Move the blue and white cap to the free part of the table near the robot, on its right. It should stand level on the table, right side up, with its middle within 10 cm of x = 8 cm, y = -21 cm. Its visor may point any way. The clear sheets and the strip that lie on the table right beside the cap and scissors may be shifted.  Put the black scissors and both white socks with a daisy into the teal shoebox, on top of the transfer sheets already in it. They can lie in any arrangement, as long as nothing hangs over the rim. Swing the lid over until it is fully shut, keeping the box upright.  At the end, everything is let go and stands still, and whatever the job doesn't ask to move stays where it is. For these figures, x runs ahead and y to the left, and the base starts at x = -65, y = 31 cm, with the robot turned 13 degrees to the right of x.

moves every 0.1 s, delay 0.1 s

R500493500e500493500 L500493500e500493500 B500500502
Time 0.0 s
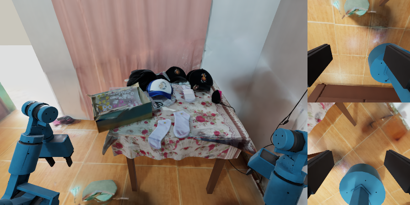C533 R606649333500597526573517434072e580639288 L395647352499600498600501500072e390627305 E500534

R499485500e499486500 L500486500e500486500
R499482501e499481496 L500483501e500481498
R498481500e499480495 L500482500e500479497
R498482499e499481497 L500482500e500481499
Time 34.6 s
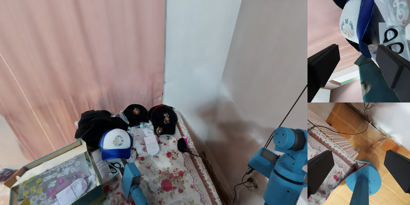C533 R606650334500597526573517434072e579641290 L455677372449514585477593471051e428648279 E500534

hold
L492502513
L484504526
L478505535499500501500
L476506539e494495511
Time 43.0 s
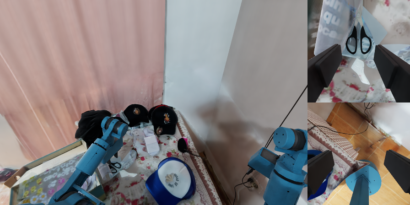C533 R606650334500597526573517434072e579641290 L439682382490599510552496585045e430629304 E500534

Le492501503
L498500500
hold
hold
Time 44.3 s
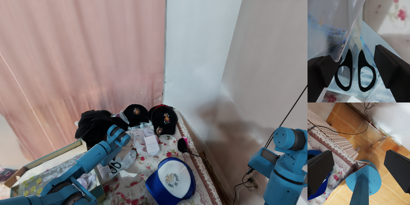C533 R606650334500597526573517434072e579641290 L430698390476597511552503585045e422625310 E500534

L496500502e493497504
Le495499502
L498499501
hold
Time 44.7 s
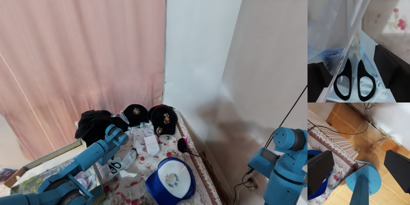C533 R606650334500597526573517434072e579641290 L429699390476597511552503585045e419624312 E500534

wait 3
L500501500
L500502500
L500502499
hold
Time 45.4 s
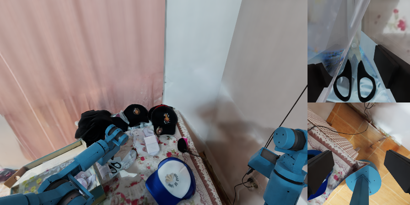C533 R606650334500597526573517434072e579641290 L429699390476597511552503585045e419624312 E500534

L500502500e490497505
L500502500e489496506
L497502501
L499502500
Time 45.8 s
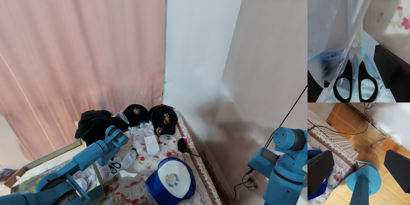C533 R606650334500597526573517434072e579641290 L429700390476597511553503585045e417623313 E500534

L500502500
L500503500
L500503500e493496504
Le492496505
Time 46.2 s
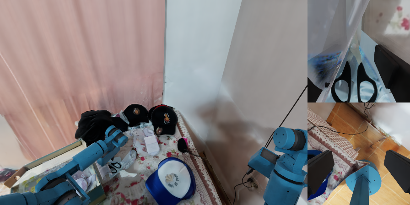C533 R605650334500597526573517434072e579641290 L429701390477597511552503585045e416623313 E500534

L500500500
L500500500
hold
hold
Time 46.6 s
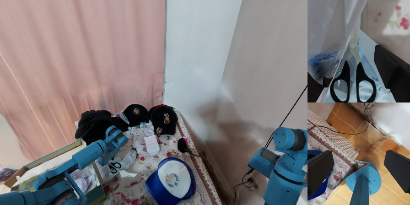C533 R606650334500597526573517434072e579641290 L429701390476596511553503585045e415622314 E500534

L500500500500500500460
L500499500500499500460
L500499500500499500468
L500500500500500500481
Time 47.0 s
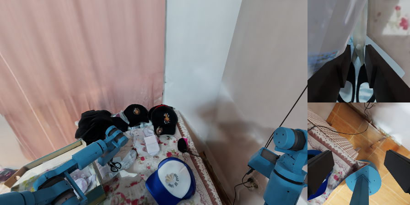C533 R606650334500597526573517434072e579641290 L429701391476596511552503585019e415622314 E500534

L500500500500500500482
L500500500500500500482
L513496500
L526491501
L525472500
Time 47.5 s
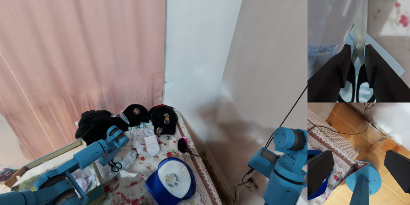C533 R606650334500597526573517434072e579641290 L434700390476597511552503586019e416621315 E500534

L517453501
L502446497501512498490e475502503
L490445492501523496490e455511499
L478454488501527497490
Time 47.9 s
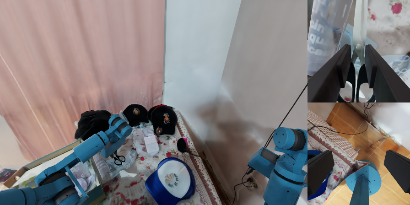C533 R606650334500597526573517434072e579641290 L436677388481597515566501575019e411620316 E500534

L479459486501530496490
L477468480501531496490
L475474477501530496490
L473484471501530496490
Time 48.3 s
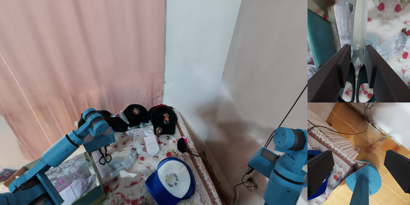C533 R606650334500597526573517434072e579641290 L427663380496598521593496537019e389624311 E500534

L472490468501530496490
L470496463500530496490
L469499461500531496490
L469501461501530496490
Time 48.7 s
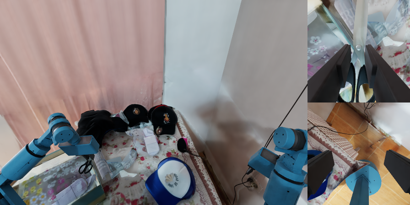C533 R606650334500597526573517434072e579641290 L416660364513597520599489489019e366626301 E500534

L469502460501530496490e452500463
L468502459500530496490e455497463
L469501459500530496490
L470510462500527497490
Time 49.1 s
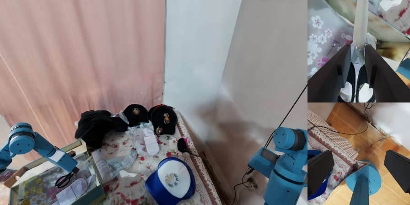C533 R606650334500597526573517434072e579641290 L404661347527596511581483444019e347626286 E500534

L470520464500524497490
L478532475500514498490
L486540487499504500490
L493535492
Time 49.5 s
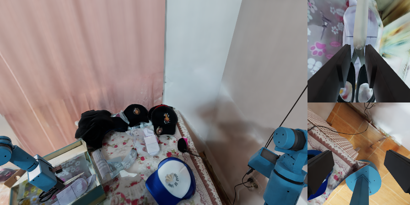C533 R606650334500597526573517434072e579641290 L394673337531595504566482427019e337625273 E500534

L496528496
L499522498e507512490
L500518499e508511492
L501510500500499500519
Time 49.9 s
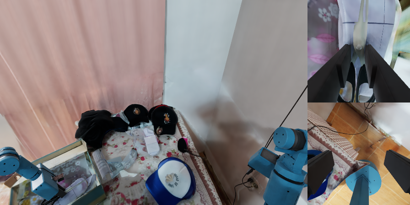C533 R606650334500597526573517434072e579641290 L393683336531595504566481427019e338629268 E500534

L500502500500499500519
L500500500500500500513
hold
hold
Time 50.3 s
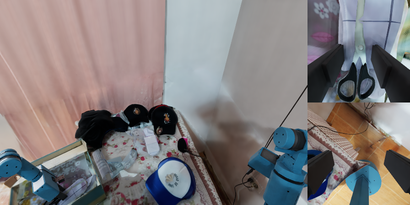C533 R606650334500597526573517434072e579641290 L393683336531595504566482427037e339630267 E500534

hold
hold
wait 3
L500484499499500501500
L500469499498500502500
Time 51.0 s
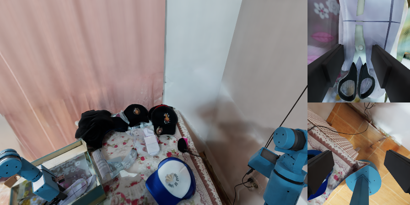C533 R606650334500597526573517434072e579641290 L394681335531595503566481428037e339628272 E500534

L499452501490499508500
L497441499482497514500
L487437506483492510500
L476439508484487505500
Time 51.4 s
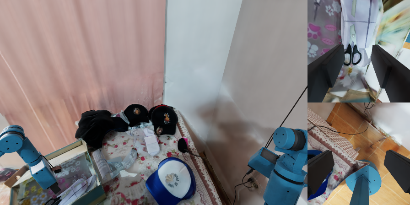C533 R606650334501597526573517434072e580641290 L391659335518597483573475437037e339617286 E500534

L460456513490479496500
L449472518497472488500e474485479
L442483515500470485500e473494466
L443488514502470484500
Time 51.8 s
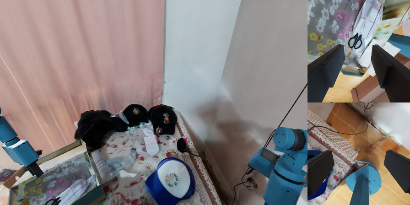C533 R606650334500597526573517434072e579641290 L371645340538591484586459470037e333608287 E500534

L442492511502469484500
L443495508501470484500
L443500504501470484500
L442504502501470484500
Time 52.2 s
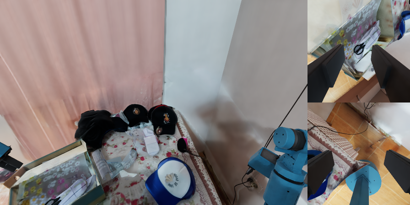C533 R606650334500597526573517434072e579641290 L348643345561579509579439507037e326608273 E500534

L442509497501470484500e499512476
L443512495502470484500e502513478
L446515495502470484500
L447517494501470484500
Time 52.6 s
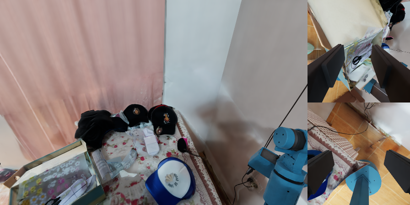C533 R606650334500597526573517434072e579641290 L323647344567563541552422535037e326613263 E500534

L459524499501471483500
L471530505502471483500
L489541511502470483510
L501548516502470484510
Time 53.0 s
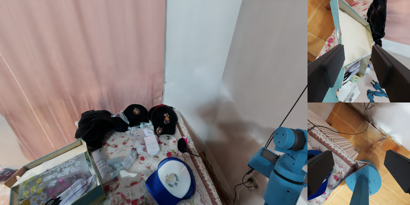C533 R606650334500597526573517434072e579641290 L309660347555545570511413548043e333624257 E500534

L509550518501473484509e555551495
L511549518501474485505e558544502
L511538516502480488505
L510528511502485491500
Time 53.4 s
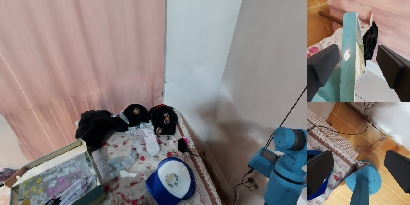C533 R606650334500597526573517434072e579641290 L313680354533535588475413544053e352641254 E500534

L504514506501492496500
L503504501
hold
hold
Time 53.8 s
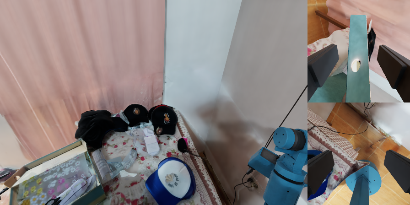C533 R606650334500597526573517434072e579641290 L314683356528533590469414541055e359645256 E500534

hold
L502505511
L504510522499500499500
L507511529
L508511532
L508509528
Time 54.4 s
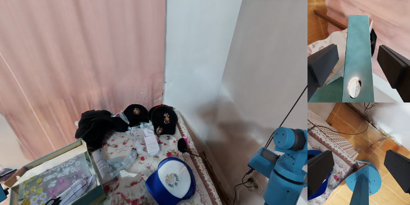C533 R606650334500597526573517434072e579641290 L316688367528533590468415541055e358643262 E500534

L507507524
L505504513
L502499504
hold
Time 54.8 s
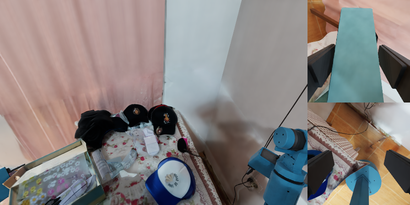C533 R606650334500597526573517434072e579641290 L318690373528533590468415541055e357641268 E500534

hold
hold
L498492502505500505500
L495483505510500509500
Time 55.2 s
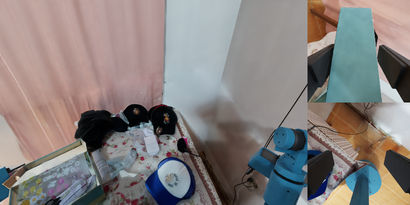C533 R606650334500597526573517434072e579641290 L317688373527531591471412539055e358641268 E500534

L495475507513500511500
L494468508515500513500
L496461505518500515500
L498456503520500517500
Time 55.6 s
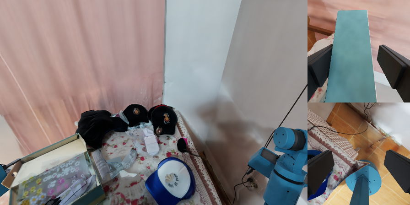C533 R606650334500597526573517434072e579641290 L315675376523515596491402517055e360642268 E500534

L501456499520500518500
L503455496521499518500
L506455492521499518500
L508456489521499518500
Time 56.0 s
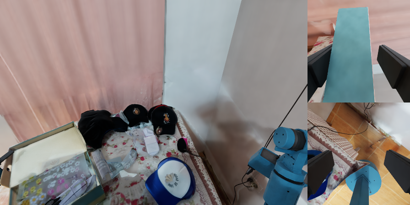C533 R606650334500597526573517434072e579641290 L317656374522490597519403486055e363644268 E500534

L511457485521501519500
L513459483521504520500
L515461479520506522500
L517462476519507523500
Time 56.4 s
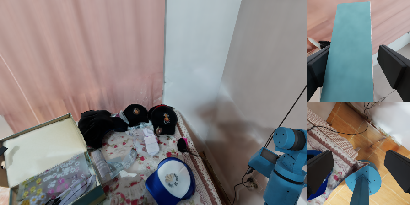C533 R606650334500597526573517434072e579641290 L323638366534468588545423455055e362643269 E500534

L520467472519507524500
L522470470519506525500
L525476466518504525500
L527481463518503525500
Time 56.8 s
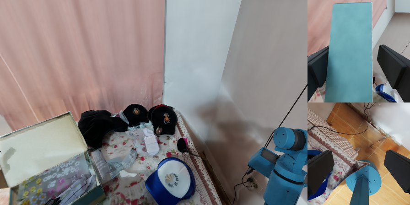C533 R606650334500597526573517434072e579641290 L333625353555462574563461433055e358641268 E500534

L529490461519504525500
L531495460520504525500e505504496
L531501460520503525500e508506495
L530507460520502525500
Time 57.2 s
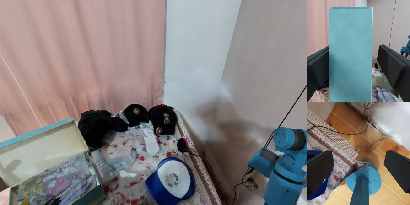C533 R606650334500597526573517434072e579641290 L347623336573467559565509424055e359643264 E500534

L529514460519502524500
L529519461520502523500
L527525464521501522500
L525529466520500522500
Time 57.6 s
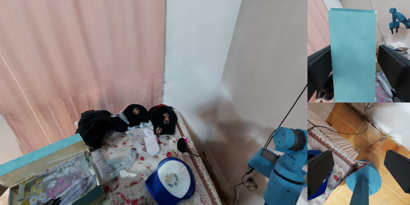C533 R606650334500597526573517434072e579641290 L359631319585478548551554433055e364647259 E500534

L522532471519499520500
L518533475519498517500
L514531480517498514500
L512530483515498513500e508507477
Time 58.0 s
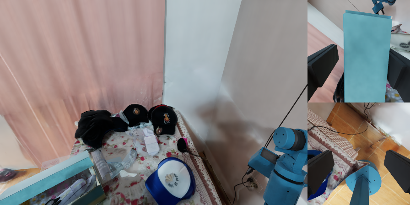C533 R606650334500597526573517434072e579641290 L367645308588489545534583455055e370650253 E500534

L509527487508498508500e505506474
L507526489502499503500
L505522493
L504518495499499501500
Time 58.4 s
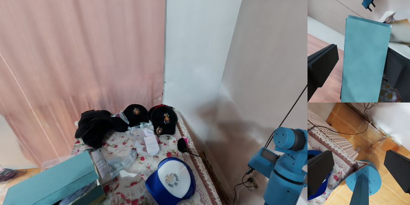C533 R606650334500597526573517434072e579641290 L370656304588492546527589463055e372652247 E500534

L502509497
L501502498e499500494
Le498499495
hold
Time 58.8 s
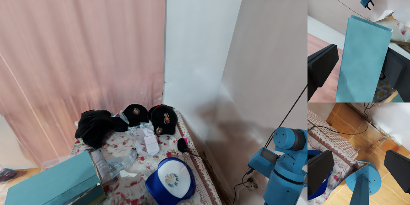C533 R606650334500597526573517434072e579641290 L371658303588493547527588462055e373653245 E500534

hold
hold
L495499496
L489500492
L487500491
